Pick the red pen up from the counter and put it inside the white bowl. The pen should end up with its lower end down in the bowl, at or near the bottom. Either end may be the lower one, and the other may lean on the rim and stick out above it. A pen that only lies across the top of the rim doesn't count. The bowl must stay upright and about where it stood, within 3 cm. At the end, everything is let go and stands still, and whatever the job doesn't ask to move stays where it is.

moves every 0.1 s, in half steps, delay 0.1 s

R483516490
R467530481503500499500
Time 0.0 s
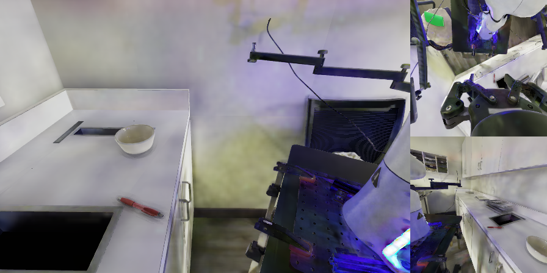C531 R538487373504596473457477412088e617430305

R439556466506500501500
R416574453508500502500
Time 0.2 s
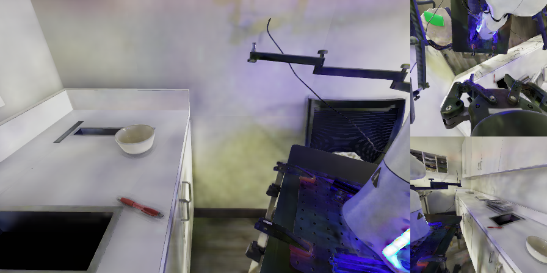C531 R536489372505596473458478412088e617430305

R398592440510502503500
R390604435511502501500
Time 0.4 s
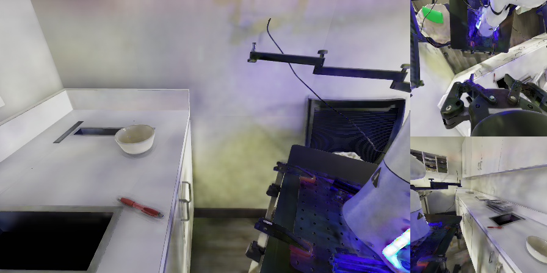C531 R530494369505597475459479411088e616429305

R387612432511504501500
R387614432511504501500
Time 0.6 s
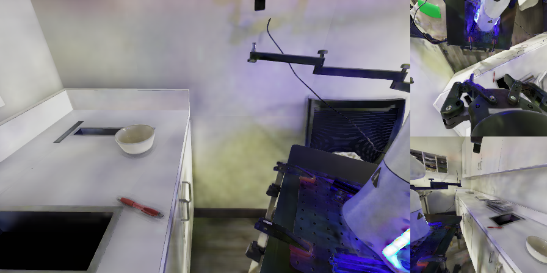C531 R522502365504598478460482410088e614429305

R388616434510504503500
R390616435510504503500
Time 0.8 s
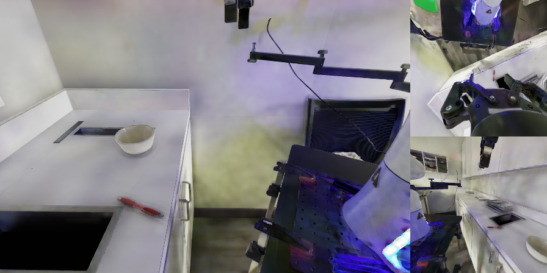C531 R513511360504598481460485410088e611428306

R390618438510504503500
R390618438511504501500
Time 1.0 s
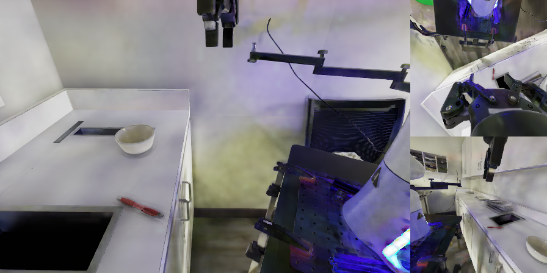C531 R505519355503599484460487409088e607427308

R392620439511504501500
R390622438509502500500
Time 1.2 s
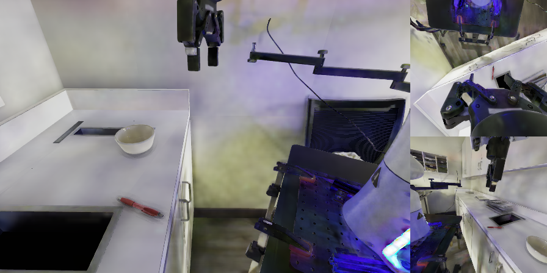C531 R498528350503599487460489409088e600425310

R391626441508502502500
R391628441508504502500
